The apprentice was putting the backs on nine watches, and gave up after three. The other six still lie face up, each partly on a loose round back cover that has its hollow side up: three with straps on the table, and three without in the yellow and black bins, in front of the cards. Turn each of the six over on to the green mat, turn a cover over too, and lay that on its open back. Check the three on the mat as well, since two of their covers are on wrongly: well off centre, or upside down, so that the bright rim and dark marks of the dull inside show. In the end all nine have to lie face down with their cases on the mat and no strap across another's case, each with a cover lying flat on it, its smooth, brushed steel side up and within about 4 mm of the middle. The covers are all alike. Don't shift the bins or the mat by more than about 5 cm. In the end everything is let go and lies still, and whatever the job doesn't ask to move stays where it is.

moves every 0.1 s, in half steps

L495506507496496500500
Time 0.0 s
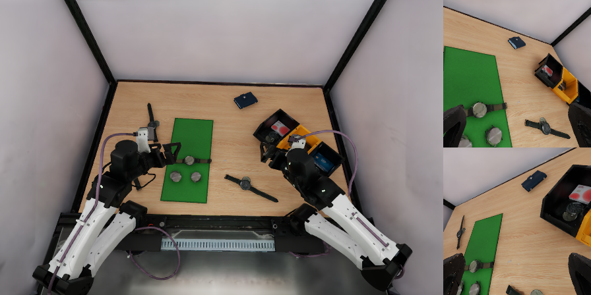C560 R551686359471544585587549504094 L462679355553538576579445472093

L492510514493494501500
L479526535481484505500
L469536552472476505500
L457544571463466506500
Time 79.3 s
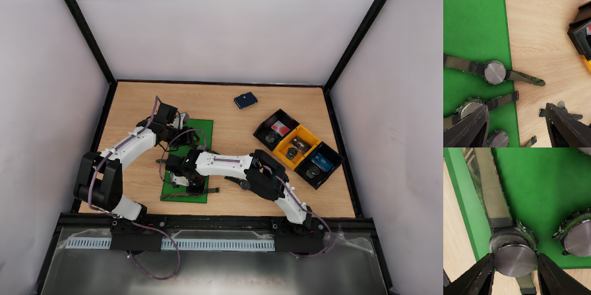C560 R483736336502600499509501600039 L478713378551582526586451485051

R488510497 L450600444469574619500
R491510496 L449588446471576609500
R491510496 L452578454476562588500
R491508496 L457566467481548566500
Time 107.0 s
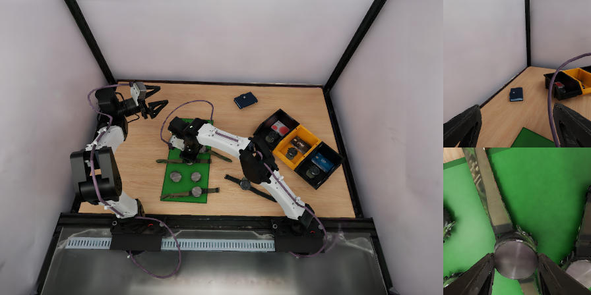C560 R472735372483598506531500595039 L453667402587500549549507413065

R502520494495504496500
R503516497497504497500
R503514497
R502514496
R503514497
R503514497
R503514497
R503514497
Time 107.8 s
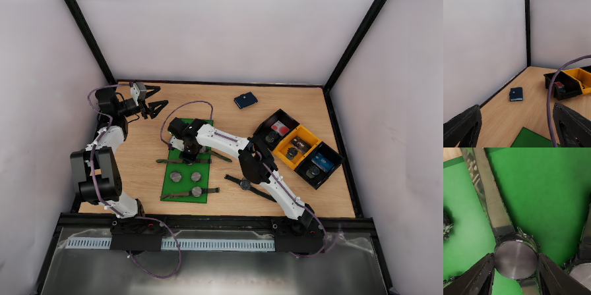C560 R472736371483598505532500595039 L453668402587500549549507413065

R503514497
R503514497
R503510497
R503504499
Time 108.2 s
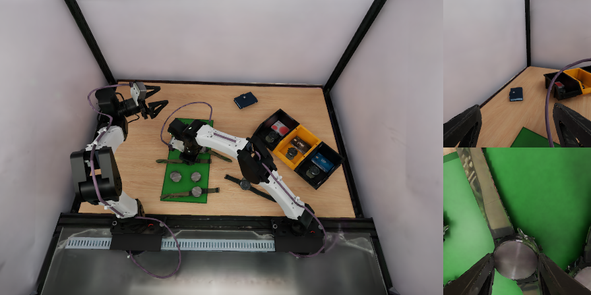C560 R472737371485599505533501594039 L453668402587500549549507413065

hold
hold
R503500499498500499518
R503500499498500499518
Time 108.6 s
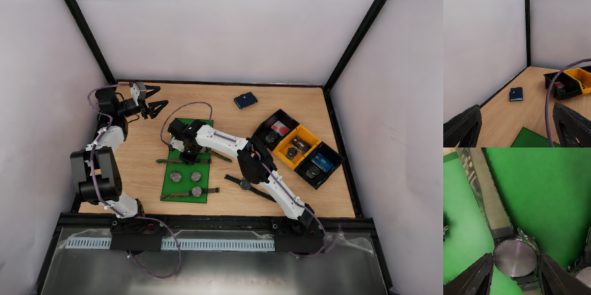C560 R472737371485599505533501594048 L453668402587500549549507413065

R503500499498500499514
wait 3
R503498499
R503496499
R503488499
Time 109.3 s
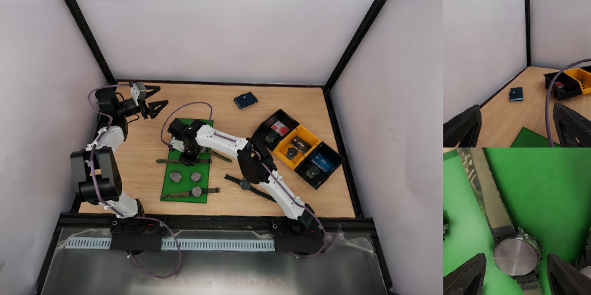C560 R472738371485599504533501594055 L453668402587500549549507413065

R502480501
R501464503
R500450506
R513438521503504503500
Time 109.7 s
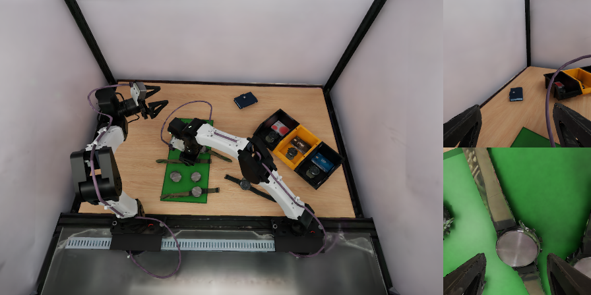C560 R473735371486599504533501594055 L453668402587500549549507413065

R527432533503508503500
R557434561501516503500
R577424591505526504500
R595418616506532507500
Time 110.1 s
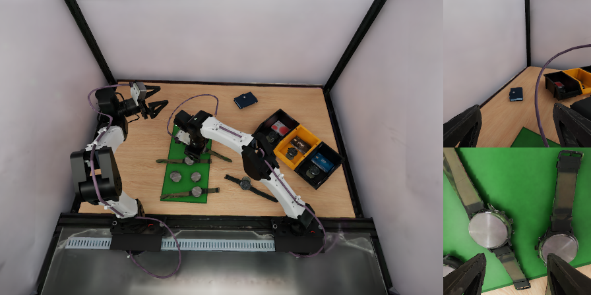C560 R481732378489599502541502591055 L453668402587500549549507413065

R600414622508534508500
R592412612510530508500
R582416599510528508500
R560434569507518505500
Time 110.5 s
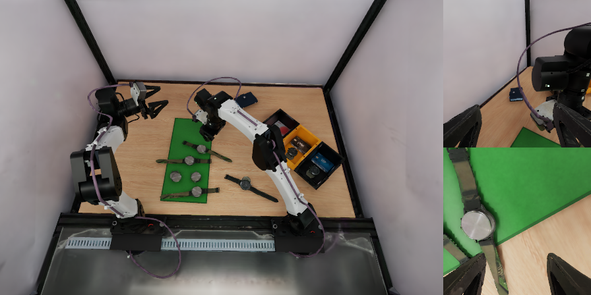C560 R496724397487599507557501582055 L453668402587500549549507413065

R542452546503512503500
R522476520
R509494504
R507502499
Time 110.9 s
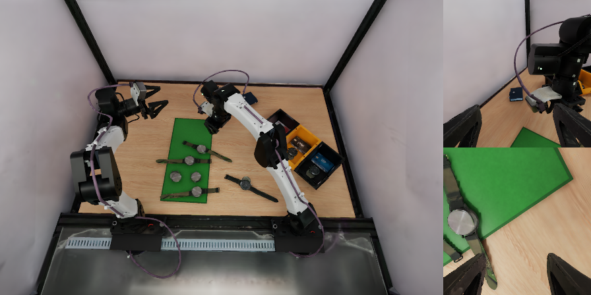C560 R500720401487599508561501580055 L453668402587500549549507413065

R502496501
R500490504
R498488504
R498488506
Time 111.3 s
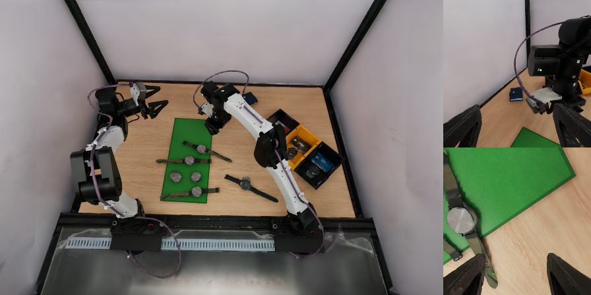C560 R500721400488599508561501580055 L453668402587500549549507413065

R498490504
R499492502
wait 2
R504500491501496498500 L502506494492496499500
R510500482501494498500 L502512490484494496500
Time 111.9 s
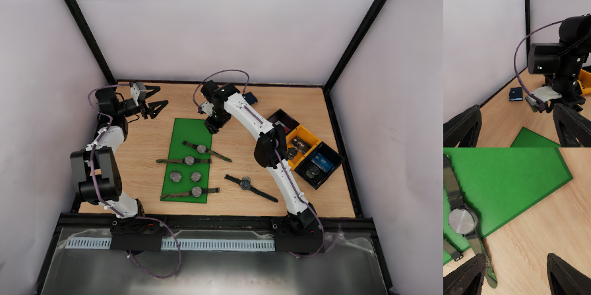C560 R500721400488599507560501580055 L453668402587501549549506413065

R524504458502486496500 L505532474459484489500
R535490443503480497500 L507540457442474484500
R541470428510472502500 L510548439420464479500
R535460426516466504500 L513558434406458476500
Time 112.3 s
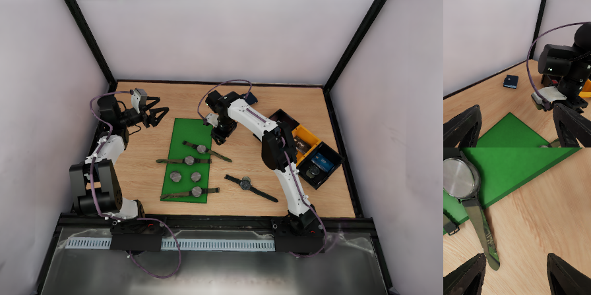C560 R509725389494600500554503584055 L453675395580509559559481422065

R537470416514460504506 L516576431393454477500
R539484412511458500506 L513594432384452477500
R542496409510456498500 L509606428379450484485
R548502407508456497500 L507612422379448488485
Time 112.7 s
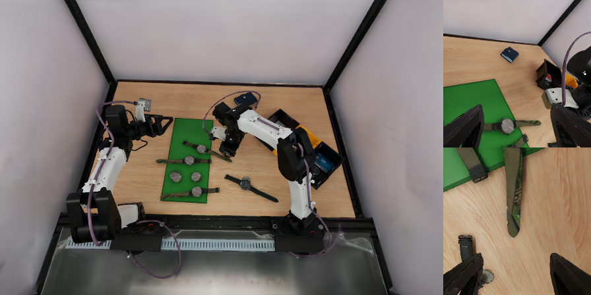C560 R516724373495600499537503593061 L456685385570533564569444454056

R549500408508454497500 L506614418382450498490
R549500408508454497500 L503606415387450507500
R552500407506452496500 L501594414395454517500
R555504404504450495500 L498580417404456527500
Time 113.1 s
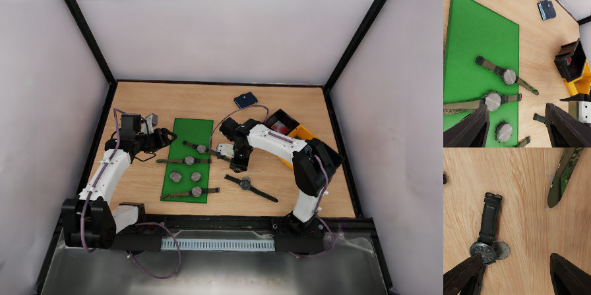C560 R525725357498600498516502599061 L459702373556567549575434503051

R550512412502454494500 L498578417411460536500
R546522422502458494500 L496584416414462544500
R533532447503468497500 L493582414423468554500
R524540464503476497500 L488576415432472563500
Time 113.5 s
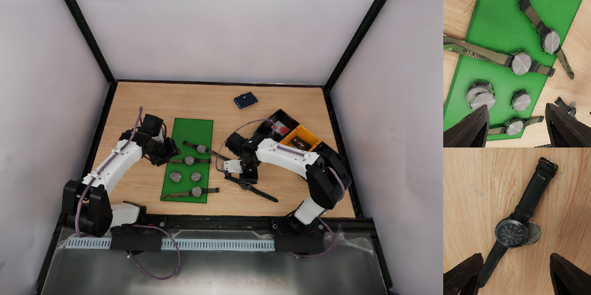C560 R532728345501600497498503600061 L461716360534591521584460536051

R513534486504486500500 L486570425447478564500
R504528495504492502500 L485566433458484565500
R500518500504494502500 L483558454474486552500
R501512498 L484548471486490539500
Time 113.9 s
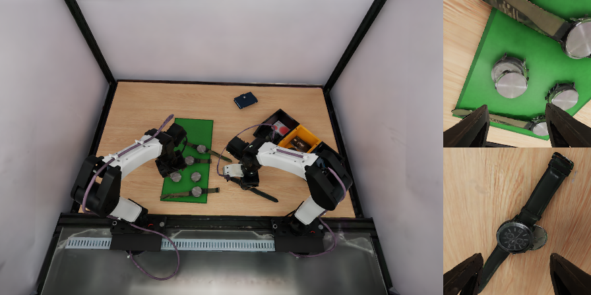C560 R532731344501600498494502600061 L461728350507600500589494545051

R503510497 L485528489496490524500
R507510494 L487520495498494514500
R508510492 L491512496501496509500
R508510492 L495506496500498506500
